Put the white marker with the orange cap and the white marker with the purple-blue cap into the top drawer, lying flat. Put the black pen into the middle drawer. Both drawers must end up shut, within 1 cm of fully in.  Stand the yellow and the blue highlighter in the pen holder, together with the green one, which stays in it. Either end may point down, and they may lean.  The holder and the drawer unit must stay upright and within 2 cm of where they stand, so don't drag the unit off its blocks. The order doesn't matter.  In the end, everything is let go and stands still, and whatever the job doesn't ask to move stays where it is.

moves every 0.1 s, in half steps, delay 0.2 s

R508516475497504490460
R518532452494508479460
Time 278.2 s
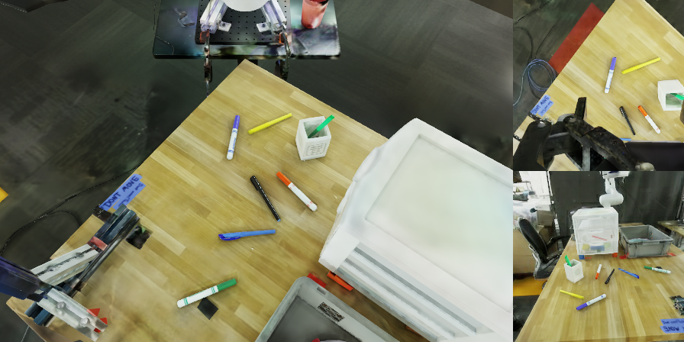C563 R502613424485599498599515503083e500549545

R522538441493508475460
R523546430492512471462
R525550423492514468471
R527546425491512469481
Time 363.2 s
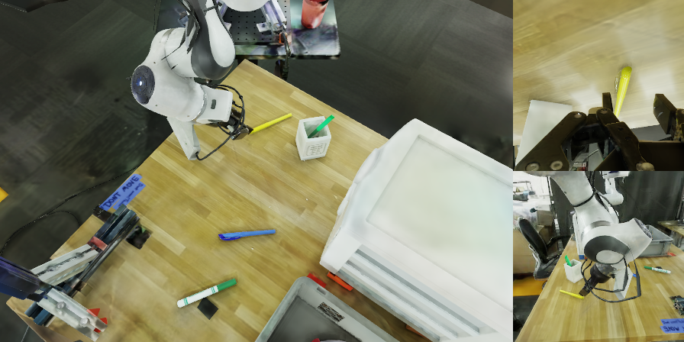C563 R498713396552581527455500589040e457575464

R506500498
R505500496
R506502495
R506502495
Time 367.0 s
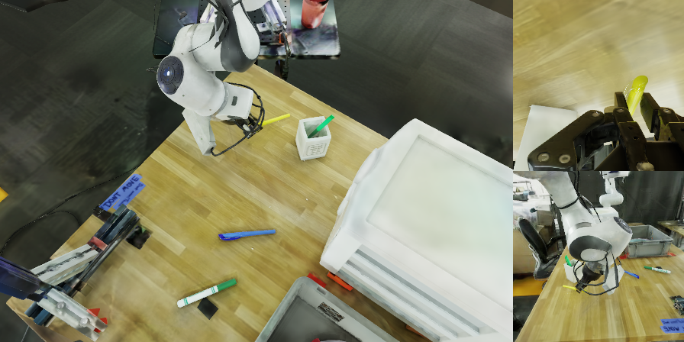C563 R507708395539590519459499591016e469567467

R537360501482508561490
R537370496481510559490
R538378493480510558490
R537388488480512555490
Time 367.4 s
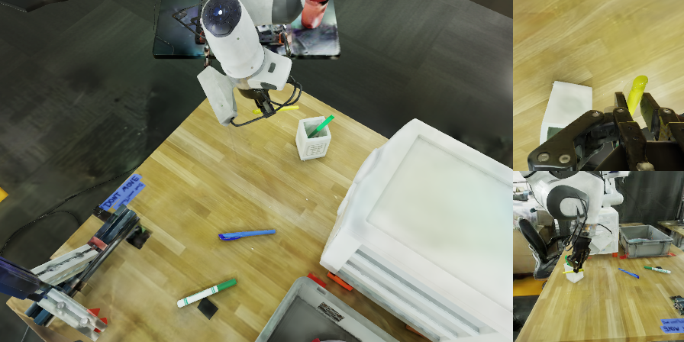C563 R513690392515598511462495592016e485554478

R538394487483512552490
R537402483484512551490
R538406477484514551490
R537414470486514550490
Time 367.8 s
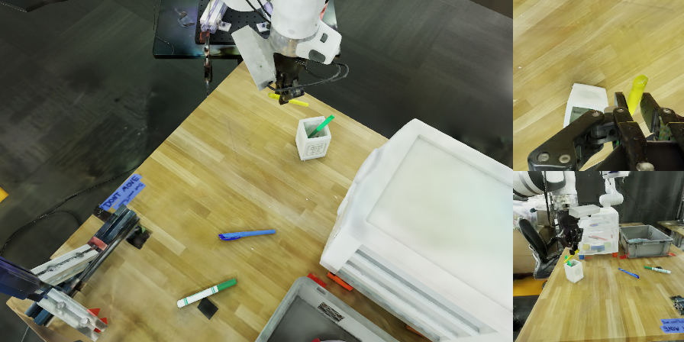C563 R521673389484599498467497594016e498548488

R536422466486514550490
R535434464486514550490
R534450462486516547490
R529474466487516544490
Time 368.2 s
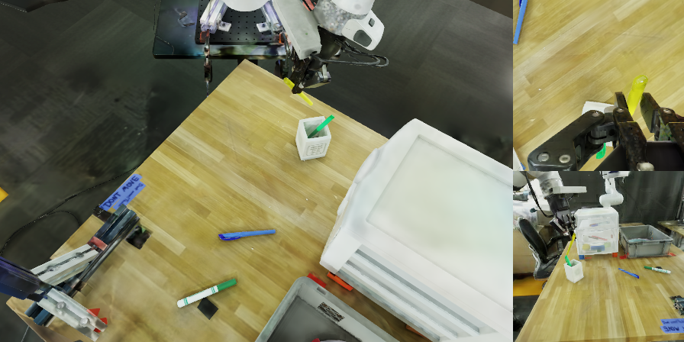C563 R526662386460591490472498596016e502548488

R525494470488516543490
R521526478494512528490
R519548485500510516490
R511556488502508506490
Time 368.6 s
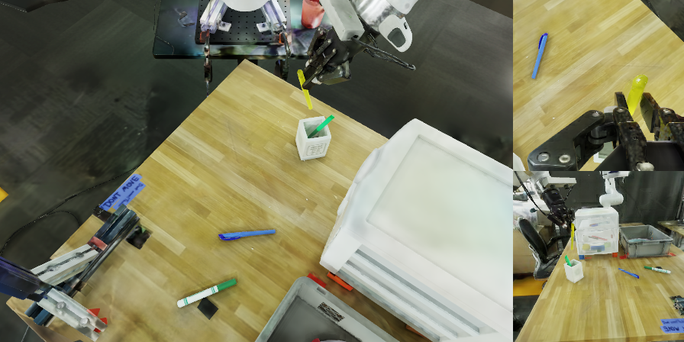C563 R530658383440578484476502597016e504551481

R502544490505508503490
R502534493504508502490
R503524495504506502490
R505520496504506502490
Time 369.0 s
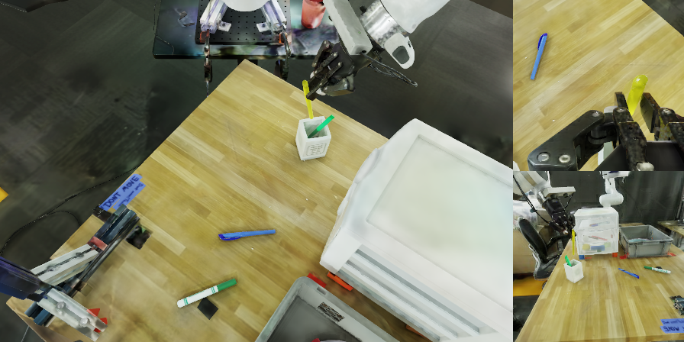C563 R532666382438577485478501597016e505555474

R506518498503504503490
R506520498
R504520499
R503520497504506502490
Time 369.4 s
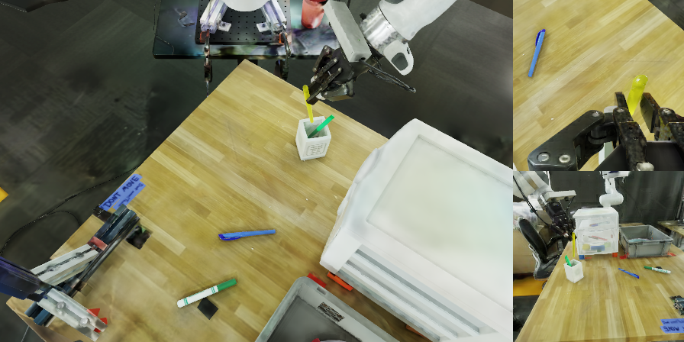C563 R533669382438577485478502597016e505556471

R500516497504506502490
R499510496
R499506496
R499502496
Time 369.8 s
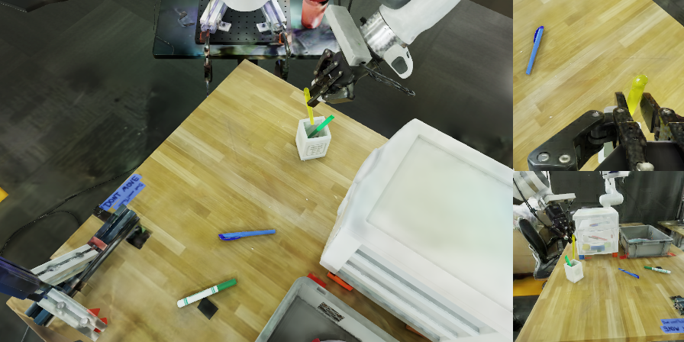C563 R533671382438577485478501598016e505557470

hold
hold
hold
hold
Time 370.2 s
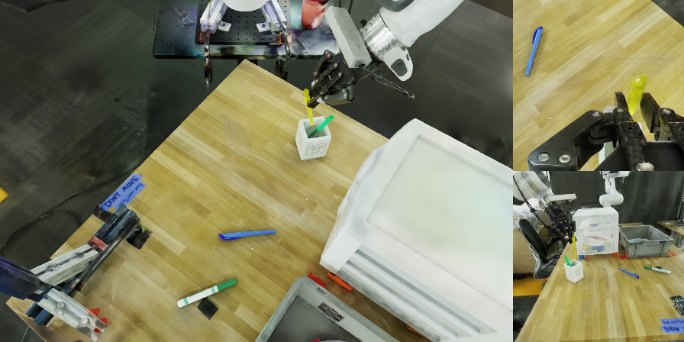C563 R533671382437577487479500598016e505558469

hold
hold
hold
hold
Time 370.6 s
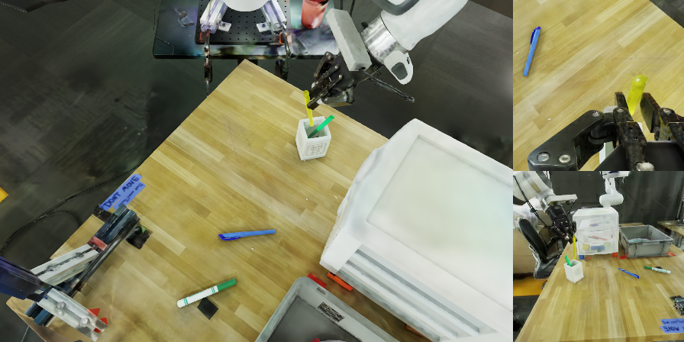C563 R533672381437577488480499598016e505559467

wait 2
R503512503
R508528504
R510542502
R511554501
R509560492
R509562482
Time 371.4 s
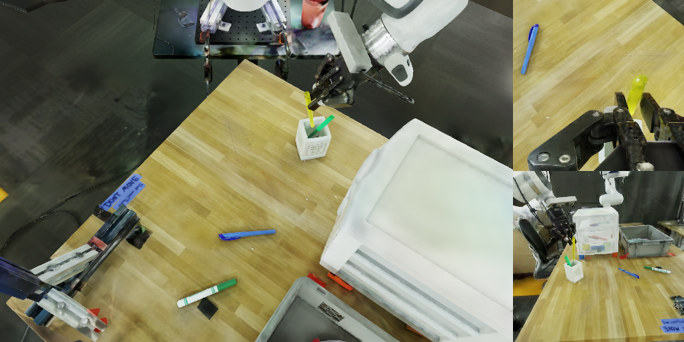C563 R534676383436576488481499598016e506561465

R512566477
R517568479
R516554482498498494490
R520550487498496494490
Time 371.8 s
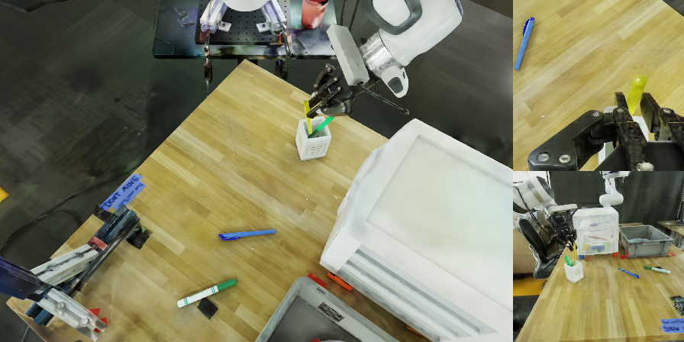C563 R534683382435575489481499598016e507564461

R518544488498496494490
R518540491498496494490
R518538491498498494490
R515532490498498494490
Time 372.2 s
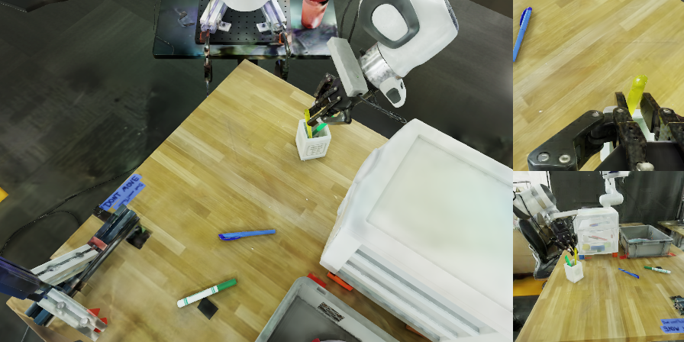C563 R536690381435575488481498598016e508568457

R515528490498498494490
R514528489498496494490
R515528490498496494490
R514530492498496494490
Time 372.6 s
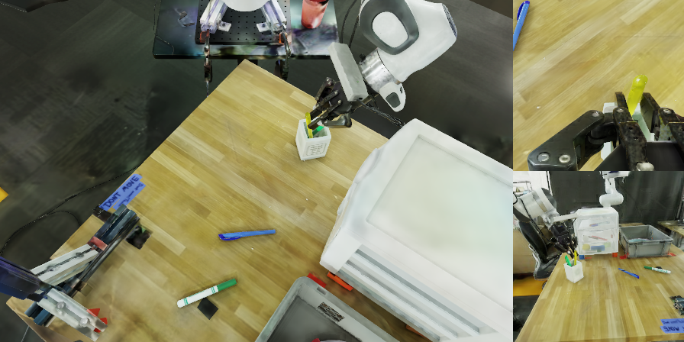C563 R536692381435575489481499598016e508569456

R514524492498498494490
R511520491498498494490
R510514490498498494490
R510510490498498494490
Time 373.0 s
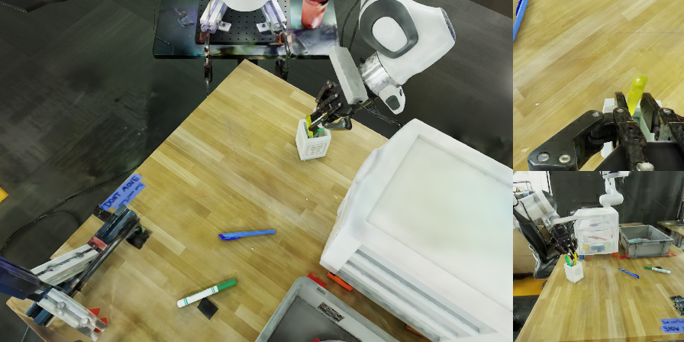C563 R537695382435575489481499598016e509571455

R510510490498496494490
R509510492498496494516
R508508494499498496516
R503506497499498498516
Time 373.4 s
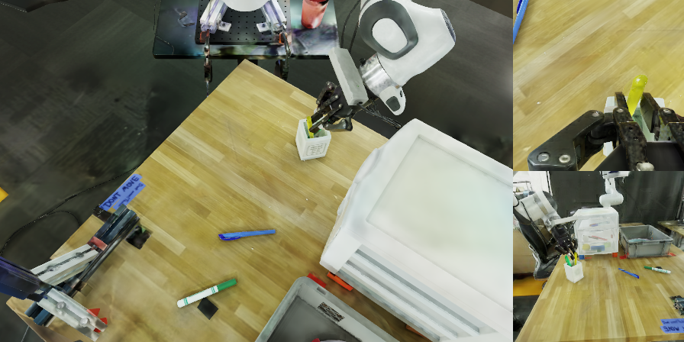C563 R538695381436576488480500598016e509571454

R502504499500498500509
hold
hold
hold
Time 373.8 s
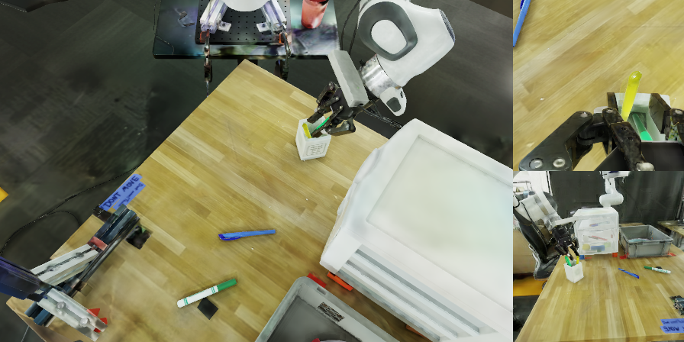C563 R538696380437577487480500598032e509571454

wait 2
R508472504
R519444505
R513418497499500493500
R502398493502500486500
R468412477504500479500
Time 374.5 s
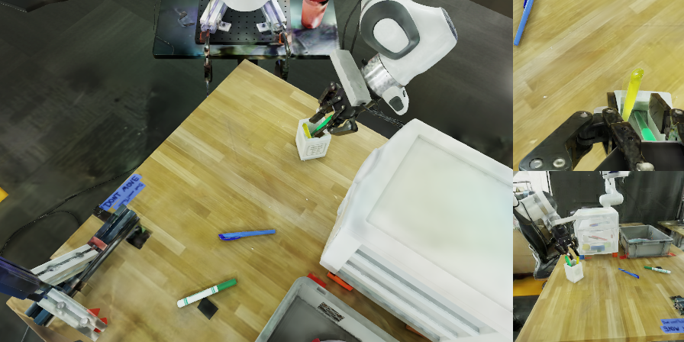C563 R541693379438577485479502598032e508570456

R442438462507498474500
R421466456507498471500
R417492457509498472508
R421506459509498472508
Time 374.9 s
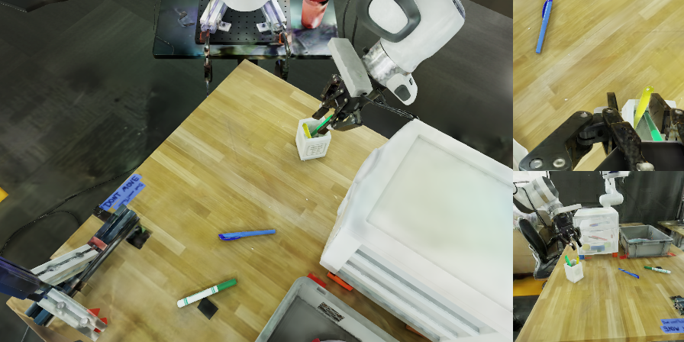C563 R536682371447583485480505598032e504565460

R429512460510498474507
R435516457508498475500
R441520452508498475500
R443524445508500475500
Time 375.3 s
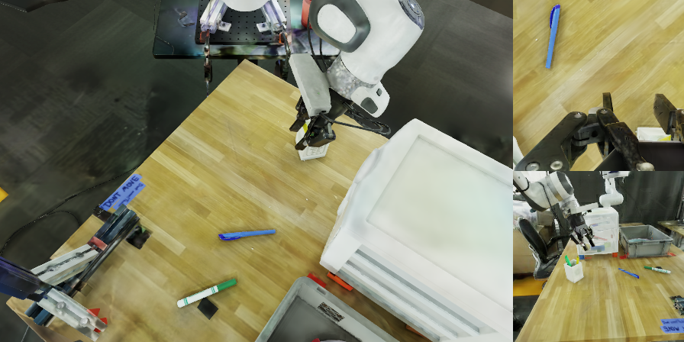C563 R522684362458590487481505598040e495564460

R448528439510500474500
R449534433510500474500
R451536429510500474500
R452540428508500475500
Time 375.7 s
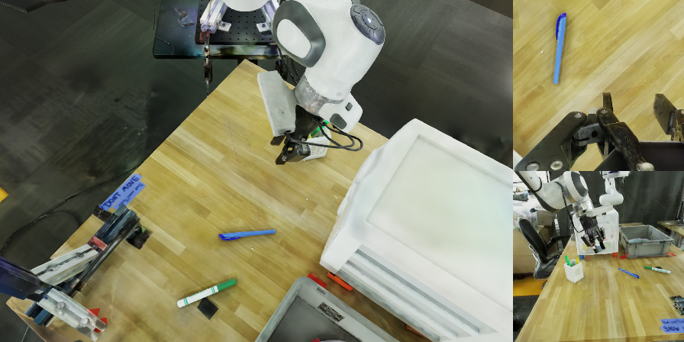C563 R513686355466593489482505598040e489567457

R454542427508502475500
R455544425508502475500
R457546424507502474500
R456548423507502474500
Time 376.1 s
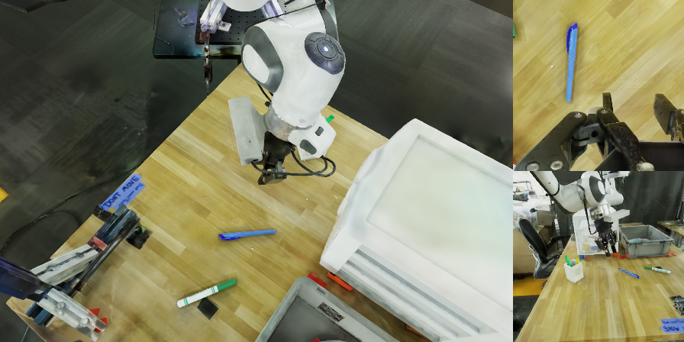C563 R503692344475597492484504599040e483576451

R456550423507502474500
R457552424507504474500
R462550430508504475500
R467546439510504477500
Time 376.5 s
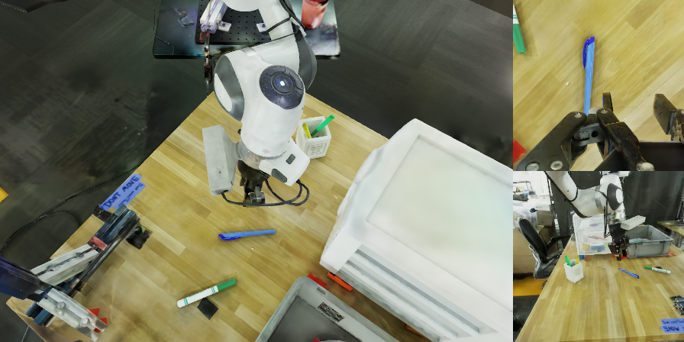C563 R496698334484598494486504599040e479585446

R473538450511502481500
R482526465509502485500
R492522473509500485500
R498518481510500487500
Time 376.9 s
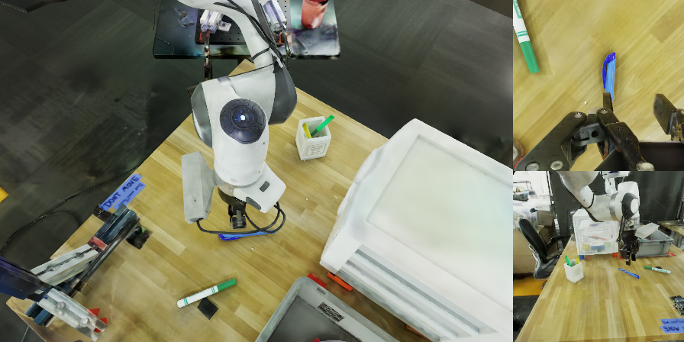C563 R490705327491599495489504599040e476596441

R502516486510500487500
R501514489508500488500
R501514489508500488500
R501514492508500488500
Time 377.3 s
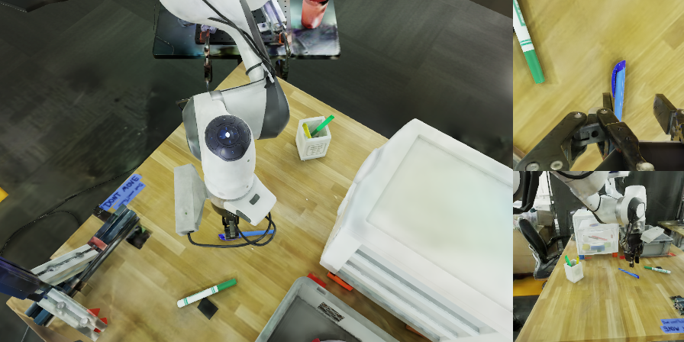C563 R488708323494600497490502599040e477603439

R499512493506500488500
R499512493506500488500
R500506497507500489500
R504502499507500489500
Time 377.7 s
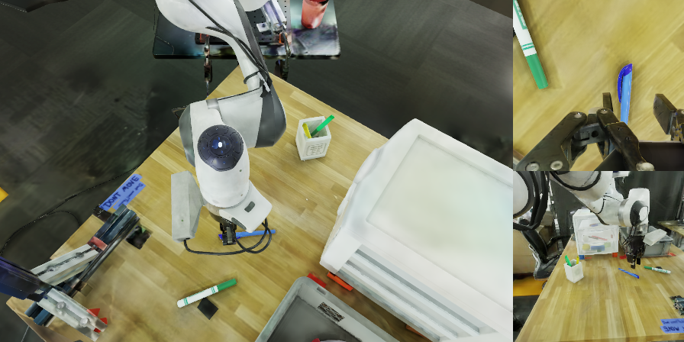C563 R487711322496600497491502600040e477606438

R507498502507498492500
R509496505507498492500
R508494507507498492500
R506494508507498492500
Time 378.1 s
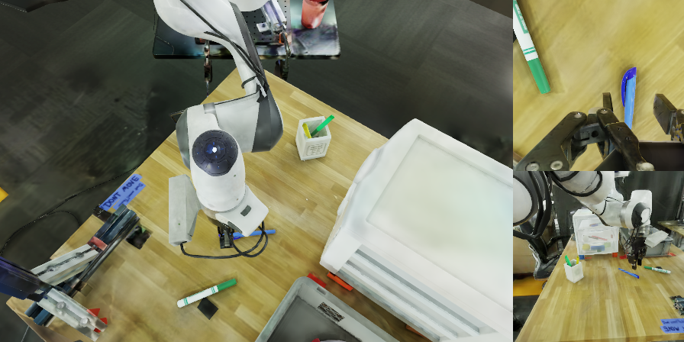C563 R487711321497600498492502600040e477609437

R504496505505498493500
R503498503
hold
hold
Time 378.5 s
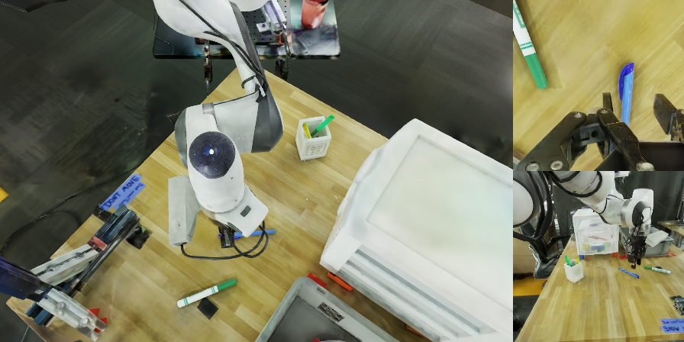C563 R488711322500600500491500600040e477609437

hold
hold
hold
hold
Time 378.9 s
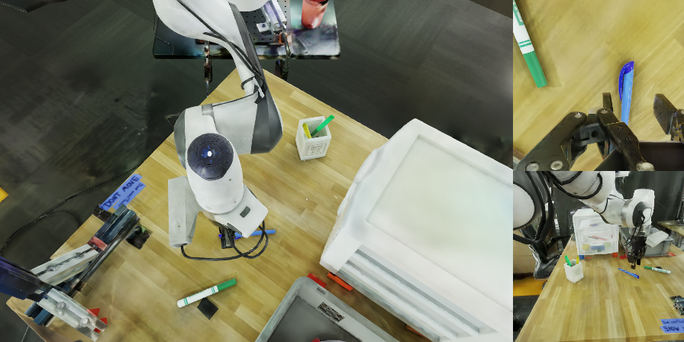C563 R488712322501600501491499600040e477611437

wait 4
R499528506
R498558507
R498576507
R495586504
R493572495
R493556488494500505500
R493532482494500505500
